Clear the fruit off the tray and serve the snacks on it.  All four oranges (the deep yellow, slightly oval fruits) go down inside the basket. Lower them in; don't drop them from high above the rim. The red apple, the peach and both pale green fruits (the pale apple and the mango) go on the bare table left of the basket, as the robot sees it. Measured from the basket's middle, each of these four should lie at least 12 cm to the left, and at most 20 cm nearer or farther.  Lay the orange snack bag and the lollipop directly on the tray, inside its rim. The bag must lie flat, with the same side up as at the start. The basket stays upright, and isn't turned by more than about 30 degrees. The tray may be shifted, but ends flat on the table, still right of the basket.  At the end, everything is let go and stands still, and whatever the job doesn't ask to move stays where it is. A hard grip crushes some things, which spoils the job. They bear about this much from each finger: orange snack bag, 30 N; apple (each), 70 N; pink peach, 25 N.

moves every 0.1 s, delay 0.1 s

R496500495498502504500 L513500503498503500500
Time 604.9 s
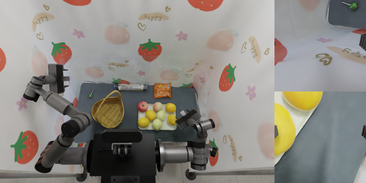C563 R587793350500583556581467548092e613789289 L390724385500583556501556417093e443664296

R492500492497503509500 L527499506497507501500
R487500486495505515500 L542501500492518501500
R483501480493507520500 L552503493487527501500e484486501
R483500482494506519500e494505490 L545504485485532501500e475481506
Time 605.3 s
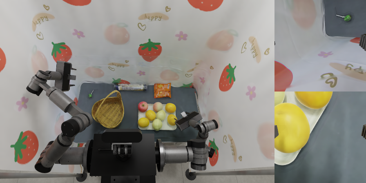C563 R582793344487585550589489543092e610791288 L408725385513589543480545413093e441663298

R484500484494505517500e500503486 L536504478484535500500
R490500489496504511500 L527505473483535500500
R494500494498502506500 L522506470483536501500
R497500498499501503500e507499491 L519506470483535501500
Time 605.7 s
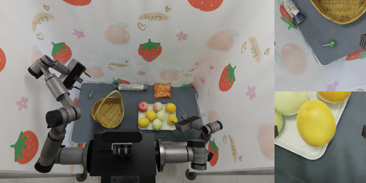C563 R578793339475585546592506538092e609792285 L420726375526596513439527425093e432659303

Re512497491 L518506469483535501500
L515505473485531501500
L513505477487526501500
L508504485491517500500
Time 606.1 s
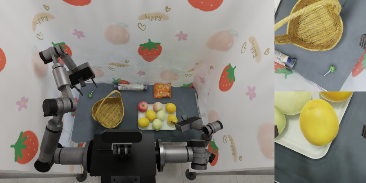C563 R577793338474585546592508538092e611791283 L429729361522594474408512464093e426662313

Re508497494 L504502492495509500500
Re509497493 L501501496498505501500
hold
hold
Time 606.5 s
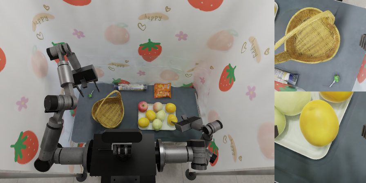C563 R577793338474585546592508538092e613790282 L430730359520593468405510471093e425664316

hold
hold
hold
hold
hold
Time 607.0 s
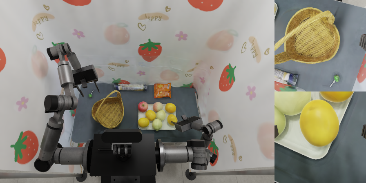C563 R577793338474585546592508538092e613791280 L430730359519593468405510471093e425664316

hold
R498511501
R496521503
R495528504
R494531505
R494526505
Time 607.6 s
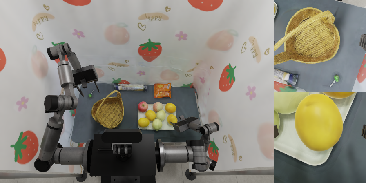C563 R576802340474585546592508538092e610793269 L430730359519593468405510471093e425664316

R495521505
R495519507
R495518508
R495516508
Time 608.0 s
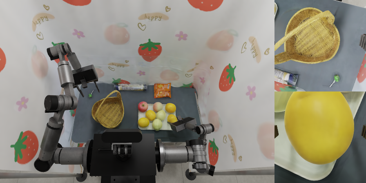C563 R573813344474585546592508538092e605794260 L430730359519593468405510471093e425664316

R496514507
R497507504500500500460
R499501500500500500460
R500500500500500500460
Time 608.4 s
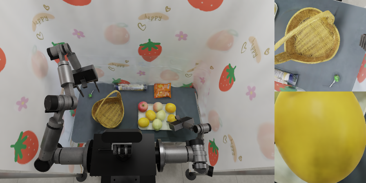C563 R572816345474585546592508537076e604795258 L430730359519593468405510471093e425664316

R500500500500500500460
R500500500500500500460
R500500500500500500460
R500500500500500500460
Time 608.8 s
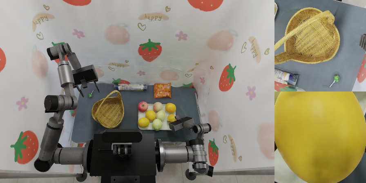C563 R572816345474585546592508538070e604795259 L430730359519593468405510471093e425664316

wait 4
R501487498
R502475497
R503462497
R504454495
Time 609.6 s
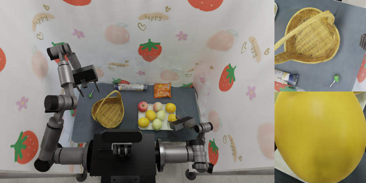C563 R572807343473585545592509537070e605794270 L430730359519593468405510471093e425664316

R490456499503498500490
R475461501504497499490
R456478505506496498490
R442492511508495498490
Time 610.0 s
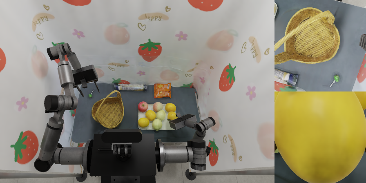C563 R565793343473584547592507540070e603792293 L430730359519593468405510471093e425664316

R438498509507495499490e469500524
R438498509507495499490e469499521
R439499509507495498490
R439498509507495498490
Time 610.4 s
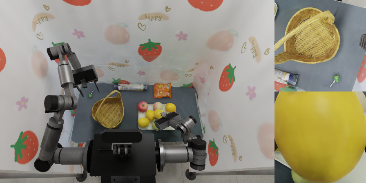C563 R539792347472579554589500547070e589792303 L430730359519593468405510471093e425664316

R439499509507495498490
R438499509507496499490
R438498509507496498490
R438498509507495498490
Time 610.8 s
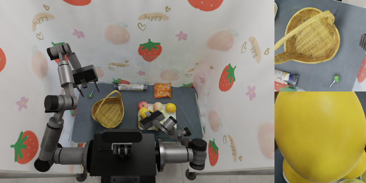C563 R509792351470574560585491552070e571791308 L430730359519593468405510471093e425664316

R438498508507495499490
R438498508507495498490
R439498508507495498490
R439498509507495499490
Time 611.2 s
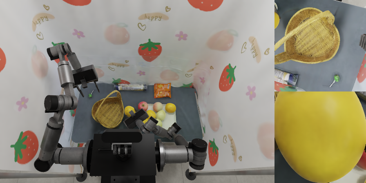C563 R485792355468569565581485557070e558787311 L430730359519593468405510471093e425664316

R439499509507495499490
R440500509507495498490
R451507512505496499490e474493491
R464515516503498499490e484498489
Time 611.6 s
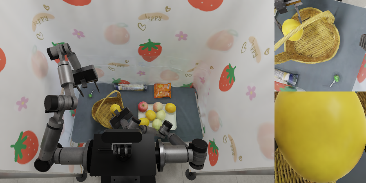C563 R457793360464563569576477561070e544782311 L430730359519593468405510471093e425664316

R476524519
R484527521
R488529522
R489528521e498504491
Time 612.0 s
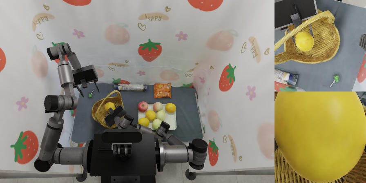C563 R449805369465563569576476561070e541782308 L430730359519593468405510471093e425664316

R491522516e496505488
R493516511
R495512510
R495510508
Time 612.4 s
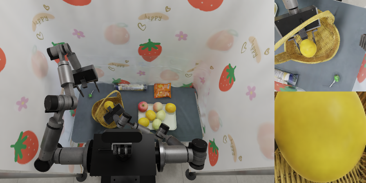C563 R446813374465563569576475561070e540783306 L430730359519593468405510471093e425664316

R497505504501500501516e498502494
R499501501500500500517e499503494
R500500500500500500512
hold
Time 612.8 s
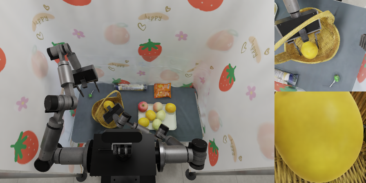C563 R445814376464562570576475561085e539783305 L430730359519593468405510471093e425664316

hold
hold
hold
hold
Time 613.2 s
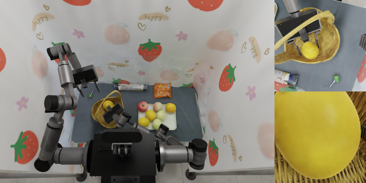C563 R445814376464562570576476561086e539783305 L430730359519593468405510471093e425664316

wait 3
R503491493
R507481486
R512469477
R516461471
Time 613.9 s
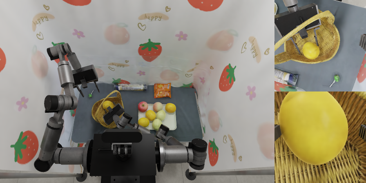C563 R448806370464561570576475561086e540784304 L430730359519593468405510471093e425664316

R524460472498499500500
R533462474497498499500e503504495
R545473486496498498500e513506501
R554484497494497498500
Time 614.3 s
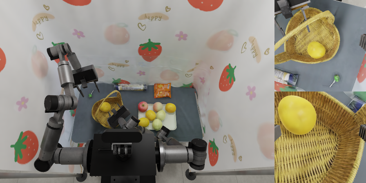C563 R459791360463564567574476563086e542785303 L430730359519593468405510471093e425664316

R558489503493496497500
R559492505493496497500
R559493506493496497500
R559493505493496497500
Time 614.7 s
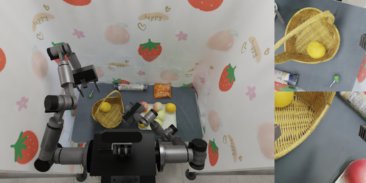C563 R488786361462573556568481571086e555786310 L430730359519593468405510471093e425664316

R559494505493497497500
R560496505493497497500
R560499505493496497506
R559501505493496497506
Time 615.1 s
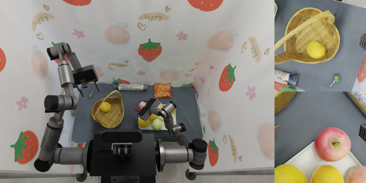C563 R510784363462580547563485576087e566785316 L430730359519593468405510471093e425664316

R559504505493496497500
R560506505493496497500
R560509505493496497500
R559510504493496497500
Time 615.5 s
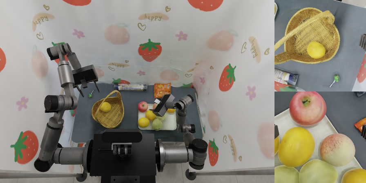C563 R536786366464586536557490582091e582783319 L430730359519593468405510471093e425664316

R560510504493497497500
R560511505493497497500
R555510504494497497500
R549508503494497498500
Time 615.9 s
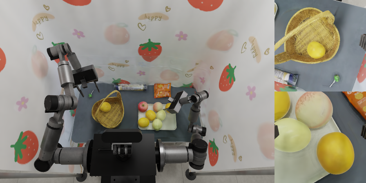C563 R562791368466591525551496586091e600780318 L430730359519593468405510471093e425664316

R535506503496498499500e530490495
R521503502498499499500e522493495
R510502501
R503500500
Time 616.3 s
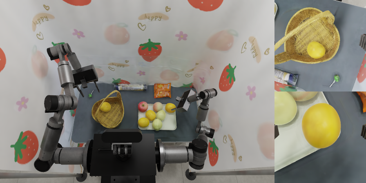C563 R575793368467593519549500587091e610777316 L430730359519593468405510471093e425664316

hold
hold
R499511500
R499522500
R499528500
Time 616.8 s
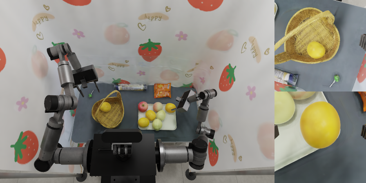C563 R575798369467592519549500587091e611779313 L430730359519593468405510471093e425664316

R499530500
R497526501
R496521501
R495519502
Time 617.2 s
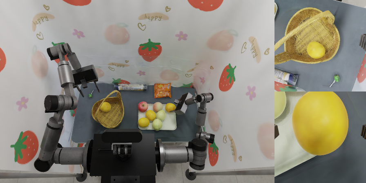C563 R574808369467593519549499587091e611783306 L430730359519593468405510471093e425664316

R494519503
R494517503
R495515502
R497508501500500500460
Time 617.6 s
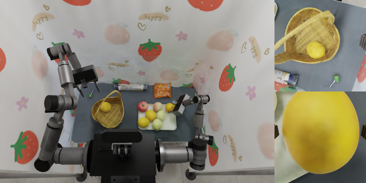C563 R572815370467593519549500587091e609786303 L430730359519593468405510471093e425664316

R499501500500500500460
R500499500500500500460
R500500500500500500460
R500500500500500500460
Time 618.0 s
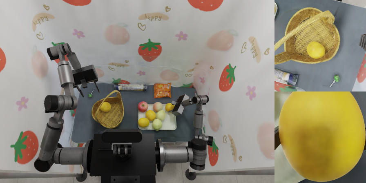C563 R572817371467593519549500587071e609786303 L430730359519593468405510471093e425664316

R500500500500500500460
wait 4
R501487500
R502474499
R503461498
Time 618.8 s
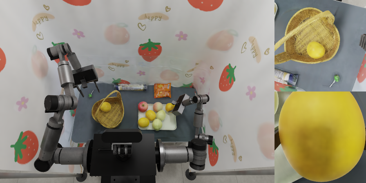C563 R572813370467593518549500587071e609785305 L430730359519593468405510471093e425664316

R504452498
R489456498
R473462496501498499490
R454479495502496498490
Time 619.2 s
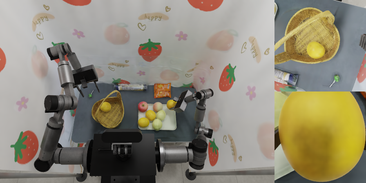C563 R569795368468593518549500587071e606779316 L430730359519593468405510471093e425664316

R441494495503496498490
R436499494502495498490
R436499494502495498490
R437499494502496498490e462497511
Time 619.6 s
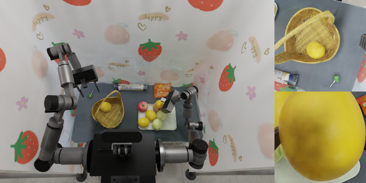C563 R541792365470594519543496590071e588778325 L430730359519593468405510471093e425664316

R436499494502496499490e461495510
R437499494502495498490
R437499494502496498490
R436499494503496498490
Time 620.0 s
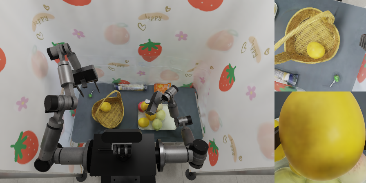C563 R517792363471594519538493592071e572776328 L430730359519593468405510471093e425664316

R437499493502495498490
R437499493502496499490
R436499493502496499490e451488491
R437500493502495498490e450487488
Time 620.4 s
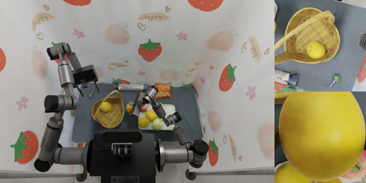C563 R489792360473594521532489594071e553771328 L430730359519593468405510471093e425664316

R438501493502496498490
R454513498502497499490
R468525501
R482534504e492511484
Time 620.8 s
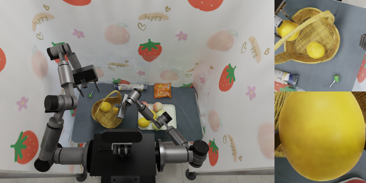C563 R467796359474594522527486595071e538767323 L430730359519593468405510471093e425664316

R489537505e497515483
R494531504
R496522503
R496517504
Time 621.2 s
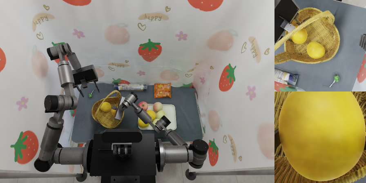C563 R462810360474594521527486595071e537772318 L430730359519593468405510471093e425664316

R497515503
R498508501500500500516
R499502500500500499516
R500500501500500500511
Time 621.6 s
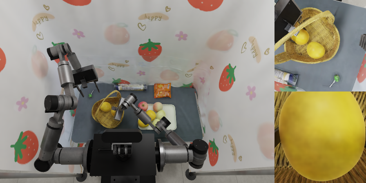C563 R461815362474594522527486595080e537773317 L430730359519593468405510471093e425664316

hold
hold
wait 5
R502488497
R505476495
